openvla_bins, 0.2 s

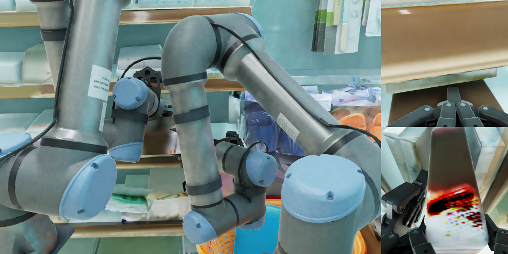R -45 41 1096, -69 -18 70, 1 96 26, 62. L -92 -39 1183, 16 12 98, 99 3 -16, 0. Camera 1367, 0 -93 -36

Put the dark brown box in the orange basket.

129 130 119 128 128 128 118 128 128 128 128 128 128 0
